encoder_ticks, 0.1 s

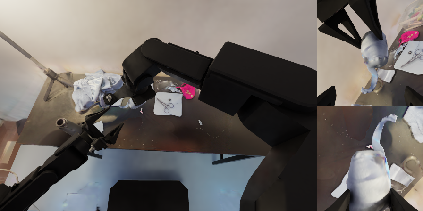R joints -85 17 92 -74 -59 62 59, 477 -17 200, 9 14 -99, 84 53 15, 38. L joints 14 -35 -42 115 -7 -4 -16, 404 64 189, 76 -64 -9, -52 -52 -68, 71. Camera 229 -97 659, 43 2 -90, 1 -100 -2
1078,2243,3096,1207,1373,2750,2724,38,2206,1647,1571,3362,1967,2002,1861,71

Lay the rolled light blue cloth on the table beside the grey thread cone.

1083,2235,3088,1207,1369,2751,2731,34,2206,1647,1571,3362,1967,2002,1861,70
